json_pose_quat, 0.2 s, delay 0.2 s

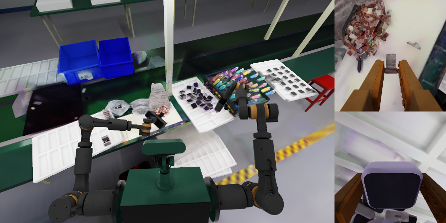R 623 -435 88, 11 3 -99, -74 67 -6, 47. L 551 24 84, 58 -24 -78, -64 -72 -26, 12. Camera -97 -4 1001, 62 -2 -79, -4 -100 0
{"right": {"position": [0.623, -0.435, 0.088], "rotation": [0.057, -0.409, 0.911, -0.007], "gripper": 0.047}, "left": {"position": [0.551, 0.024, 0.084], "rotation": [0.004, -0.866, 0.374, -0.332], "gripper": 0.012}}

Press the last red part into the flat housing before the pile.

{"right": {"position": [0.614, -0.425, 0.106], "rotation": [0.057, -0.500, 0.864, -0.012], "gripper": 0.035}, "left": {"position": [0.547, 0.027, 0.103], "rotation": [0.014, -0.823, 0.458, -0.335], "gripper": 0.000}}
